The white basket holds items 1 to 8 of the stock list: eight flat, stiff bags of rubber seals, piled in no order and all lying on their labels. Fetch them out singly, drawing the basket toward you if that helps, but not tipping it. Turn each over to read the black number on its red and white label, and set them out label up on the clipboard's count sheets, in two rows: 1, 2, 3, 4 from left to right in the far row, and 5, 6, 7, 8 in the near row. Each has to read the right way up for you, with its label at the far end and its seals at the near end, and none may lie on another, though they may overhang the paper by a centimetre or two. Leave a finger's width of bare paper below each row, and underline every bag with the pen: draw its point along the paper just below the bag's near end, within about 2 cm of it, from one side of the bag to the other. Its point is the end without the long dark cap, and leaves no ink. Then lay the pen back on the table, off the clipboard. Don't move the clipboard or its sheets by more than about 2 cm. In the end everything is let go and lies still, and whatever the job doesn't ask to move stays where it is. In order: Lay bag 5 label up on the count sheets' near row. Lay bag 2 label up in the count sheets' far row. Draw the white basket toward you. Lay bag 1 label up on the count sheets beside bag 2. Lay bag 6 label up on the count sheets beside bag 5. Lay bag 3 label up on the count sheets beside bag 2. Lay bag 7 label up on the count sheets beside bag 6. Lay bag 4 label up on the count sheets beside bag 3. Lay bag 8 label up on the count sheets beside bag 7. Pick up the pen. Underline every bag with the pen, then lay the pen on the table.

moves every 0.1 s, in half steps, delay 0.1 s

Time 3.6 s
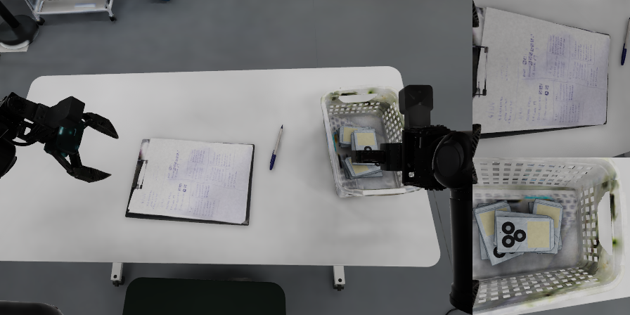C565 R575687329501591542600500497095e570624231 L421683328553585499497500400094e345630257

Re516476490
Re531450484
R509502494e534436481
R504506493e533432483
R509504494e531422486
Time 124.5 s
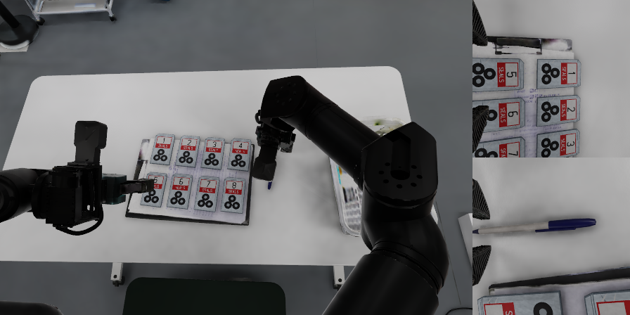C565 R517713348505598518404500527030e547608274 L430684316509590543599495489064e343601271

R497472486502496500507 L428486502505500503500
R495476472500492500506 L429486504506500500500
R494480467500492500505 L429486506506500500500
R494482469500492500500 L431486503504500501500
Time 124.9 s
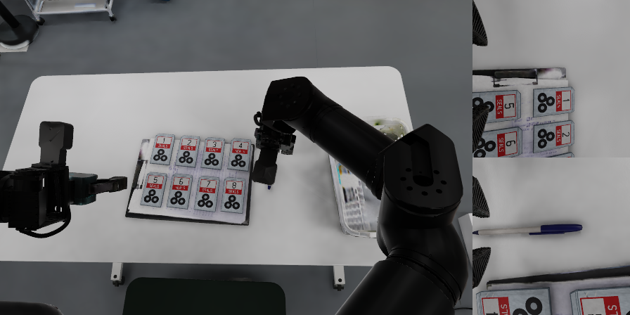C565 R516708343505598518403500524035e552606271 L413681316508588547599497489064e331597258

R492486469500492500500 L429484506506500500500
R494488470502492500500 L429486506507498502500
R496492485 L428486502
R501494496 L429486504504500501500
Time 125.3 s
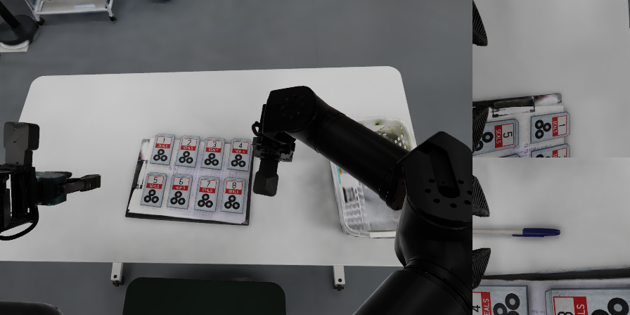C565 R514707338504598518402500519035e556605268 L399678317508586550599498488064e324594245

R500496502 L428484508508500500500
R500496502 L428484508508498500500
R501496504 L431484505507498502500
R501496504 L440484507
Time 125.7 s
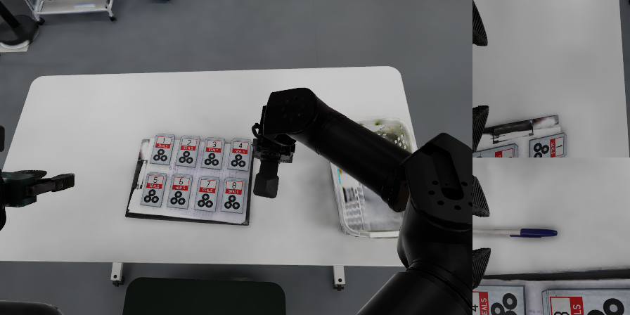C565 R514707337504598518402500519035e557605267 L387675317508584553599499488064e320593233

L454488508
L461490508504498501500
L467492506
L472494503
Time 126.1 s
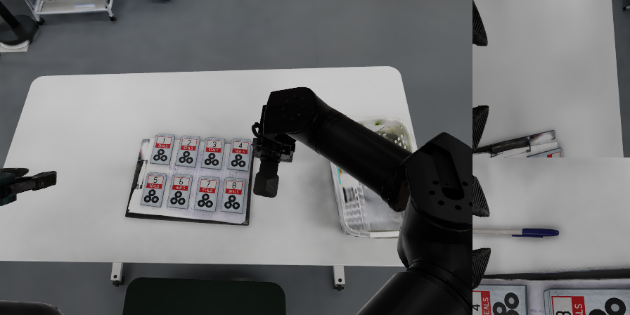C565 R514706338504598519402500519035e557605267 L378673318507583555599499488064e318593226

L476494504502500501500
L479496505
L481498505
L481496505502498500500
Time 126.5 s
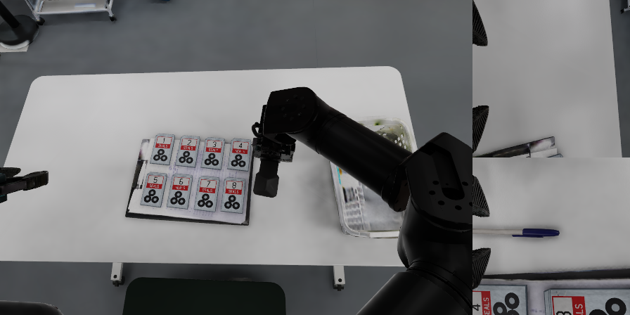C565 R514706338504598519402500519035e557605267 L374672318507583556599500488064e318593222

L480496503
L484498502
L490498502
L495500503
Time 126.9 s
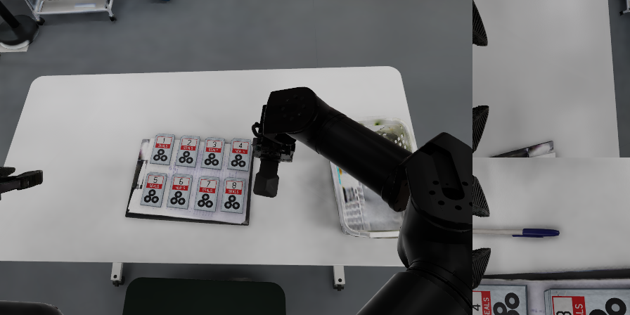C565 R514706338504598519402500519035e557605267 L372672318507582556599500489064e318593220

L497500503
L497500503
hold
hold
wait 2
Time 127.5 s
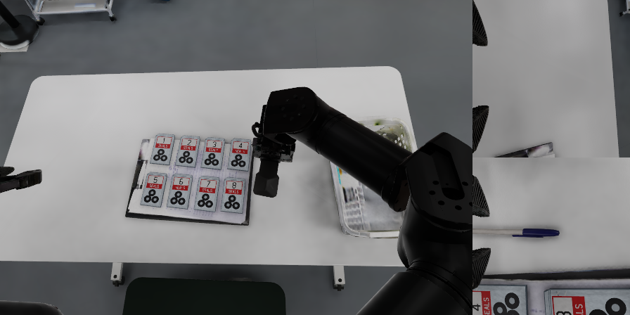C565 R514706338504598519402500519035e557605267 L371672319506582557599500489064e318593220

hold
R499520490500504500495
R497540482500508500495
R497544480498504500495
R497536488
R498522499
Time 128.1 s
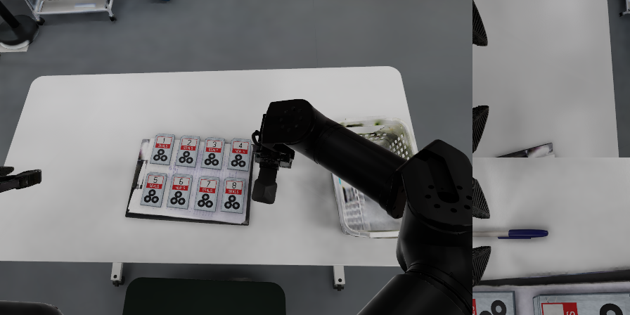C565 R515712336504598519402500522031e557607266 L371672319506582557599500489064e318593220

R495516497
R495510497
R496506499
R496504499500500500470
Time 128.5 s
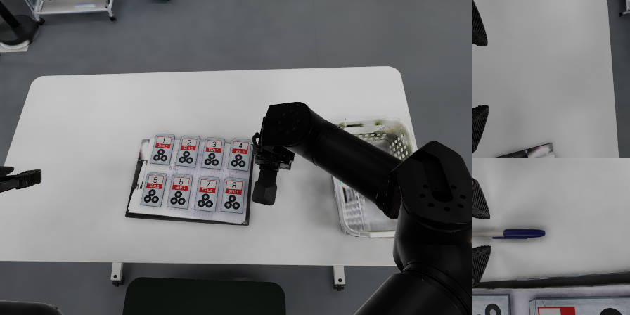C565 R515714336504598519402500522030e556608267 L371672319506582557599500489064e318593220

R496504499500500500470
R495504497500500500478
R495504497498500500492
R497504497498500500492
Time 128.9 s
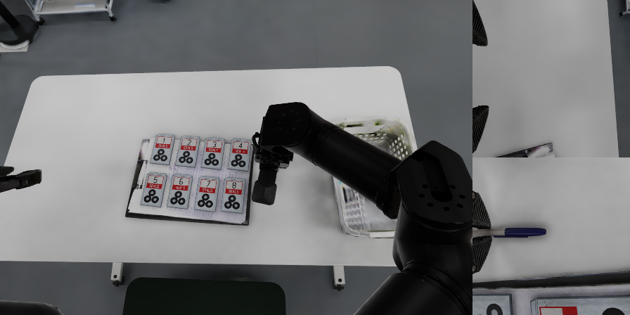C565 R515714336505598519403500522009e556608267 L371672319506582557599500489064e318593220

R497504497498500500492
R493484496
R489464497
R488442503
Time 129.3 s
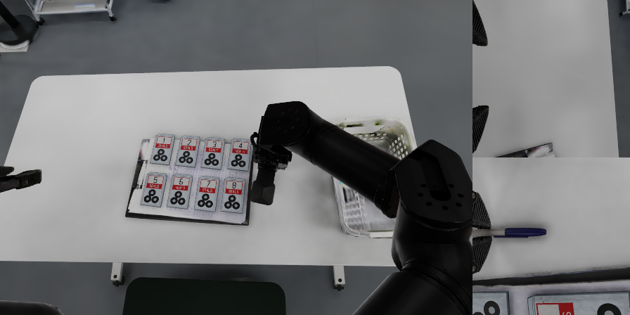C565 R513712335505598517402501522009e556607267 L371672319506582557599500489064e318593220

R490432509
R494456508
R498482507
R504496501
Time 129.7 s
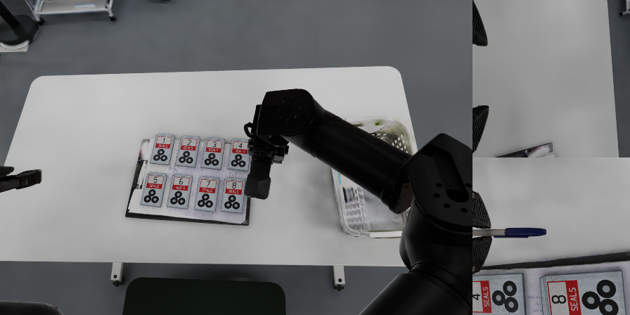C565 R511704336504598518402500522009e557604267 L371672319506582557599500489064e318593220

R504496501
R504496501
R503496503
hold
hold
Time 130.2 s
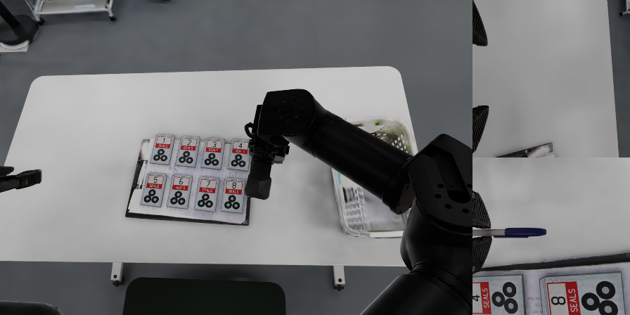C565 R512703336504598518402500522009e557604266 L371672319506582557599500489064e318593220

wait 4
R493498498497510505492
R484496496494522510492
R480496495491530515492
R480498493489532515492
R480496495489532515492
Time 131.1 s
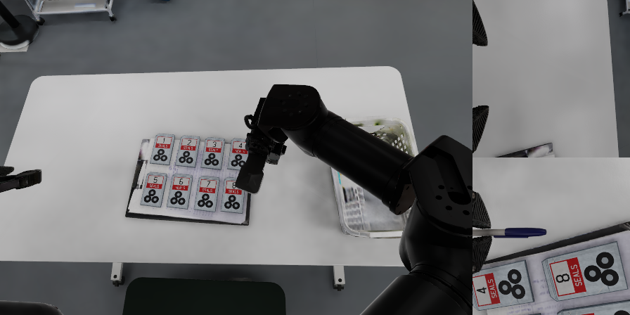C565 R508702335498599512409493540009e557605266 L371672319506582557599500489064e318593220

R478496495489532515492
R478496495489532515492
R478496493489534515492
R478496493489534515492
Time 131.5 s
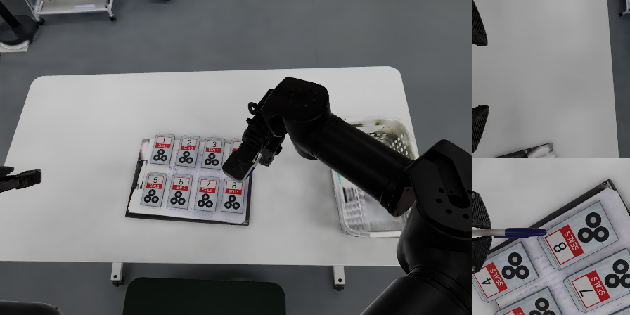C565 R503701334489599506422488562009e558607265 L371672319506582557599500489064e318593220

R477496491488532518492
R477496491488532518492
R478496493489532515492
R473494492489532515492
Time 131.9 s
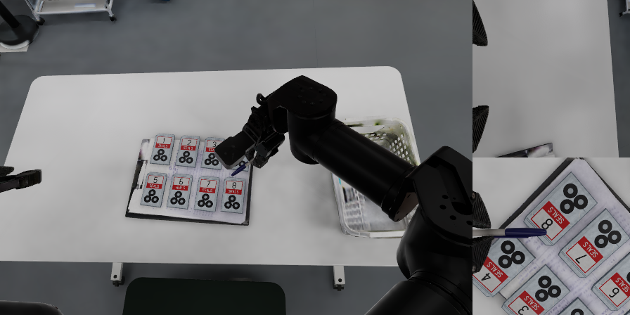C565 R499700333480598502438486577009e558609264 L371672319506582557599500489064e318593220

R473494492489532515492
R476494494490532517492
R476494494490532517492
R478496493489532515492
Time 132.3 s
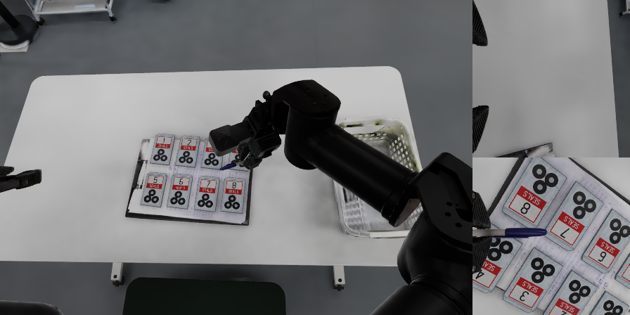C565 R494698332468595501463487592009e559610262 L371672319506582557599500489064e318593220

R475496492489532515492
R475494492489532515492
R478494493489532515492
R484496496494518510492
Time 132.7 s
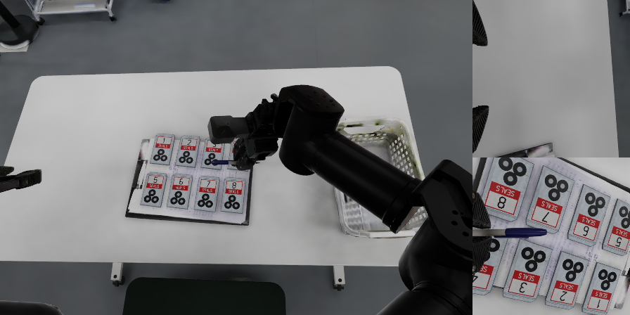C565 R489697331459591502484491598009e560612261 L371672319506582557599500489064e318593220

R488498495494516508492
R486498495494520510492
R484498496494520510492
R486498495492520510492
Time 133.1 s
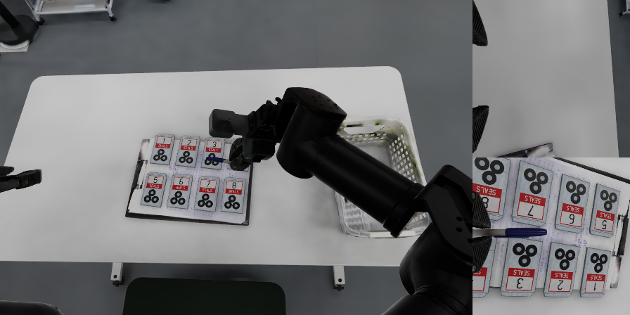C565 R486696331452588505500495600009e561613259 L371672319506582557599500489064e318593220

R484496496492520510492
R486498495494520508492
R491498496495514505492
R497500497
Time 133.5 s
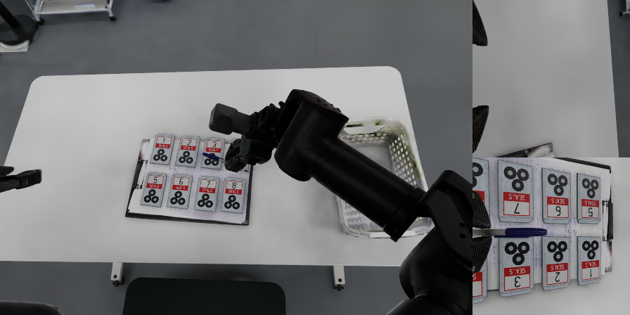C565 R483695330448585507513500599009e561614258 L371672319506582557599500489064e318593220

hold
hold
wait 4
R500510500
R500520502
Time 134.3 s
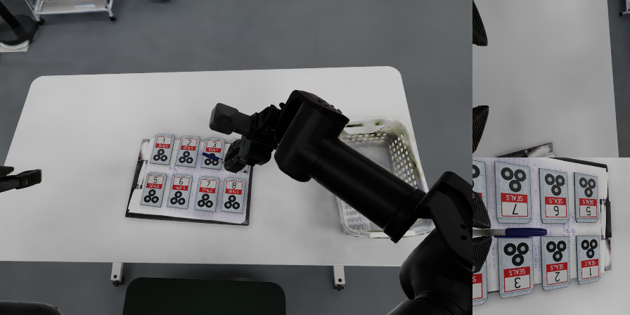C565 R484695330448585507514500599009e561615258 L371672319506582557599500489064e318593220

R498524500
R492522500
R490514501502498508492
R492508500504498515492
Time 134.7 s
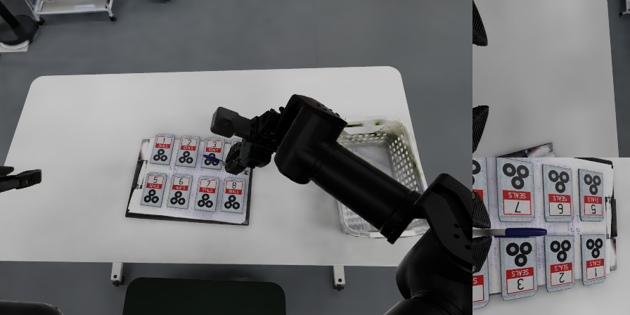C565 R483699330447584507514500599009e561616258 L371672319506582557599500489064e318593220

R494506500502500516492
R492506502501502512492
R478506504500502508492
R468504502
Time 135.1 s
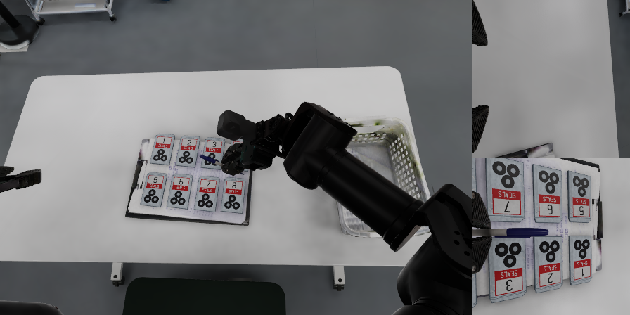C565 R481699331439579509514499599009e561618256 L371672319506582557599500489064e318593220

R457502503
R457500503499498504492
R455498503
R460498504
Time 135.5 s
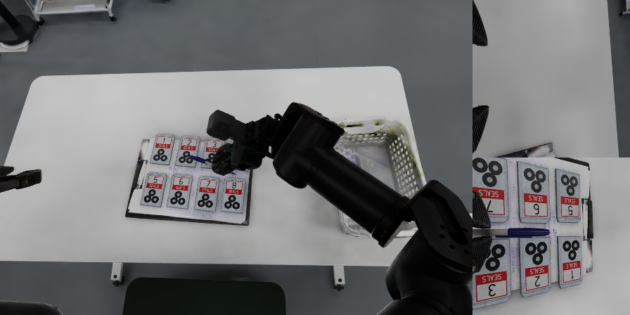C565 R473700331437577509514500599009e558620258 L371672319506582557599500489064e318593220

R457498503501500504492
R456498505
R457498503
R457498503501498504492
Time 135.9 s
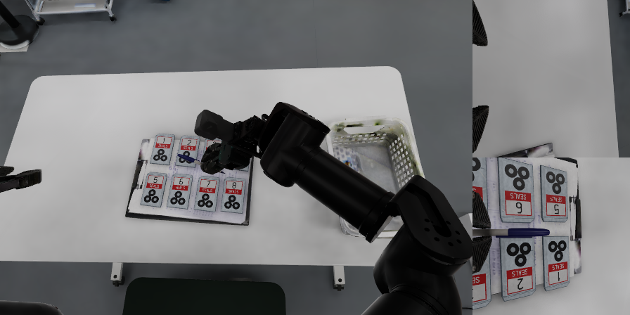C565 R466700332436576509514500599009e555622260 L371672319506582557599500489064e318593220

R458498505
R458498507501500504492
R458500505
R460500504499500504492
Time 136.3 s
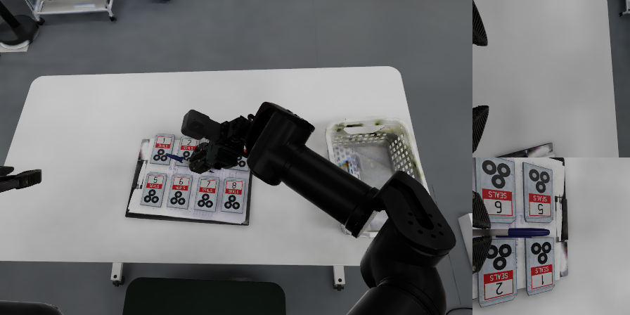C565 R459700333435575509513499599009e551624263 L371672319506582557599500489064e318593220

R457500503
R458500505
R457498503501500504492
R458498505
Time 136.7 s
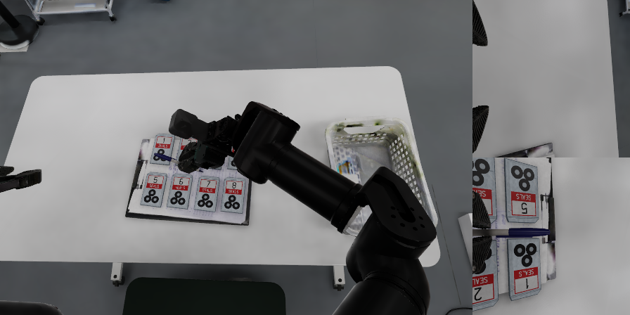C565 R451700333433574509514500599009e547626265 L371672319506582557599500489064e318593220

R460500504
R457498503499498504492
R457498503
R460498504
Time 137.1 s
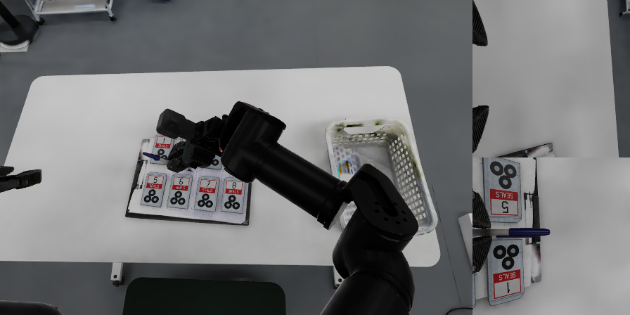C565 R443700334432572509513500599009e541627268 L371672319506582557599500489064e318593220

R458498505501500504492
R458498505
R459500502
R457498503499500504492
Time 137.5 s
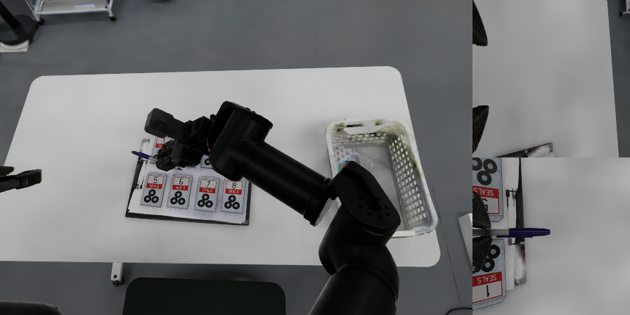C565 R436700335431571510514499599009e537629270 L371672319506582557599500489064e318593220

R458498505
R458498505
R457498503501498504492
R460498504
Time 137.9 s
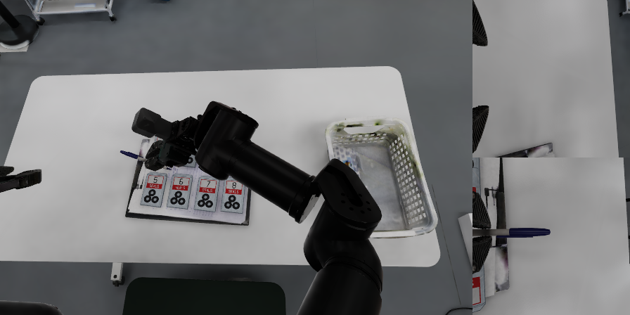C565 R429700336429570510514500599009e532630271 L371672319506582557599500489064e318593220

R460500504501500504492
R457500503
R457500503
R457500503501500504492
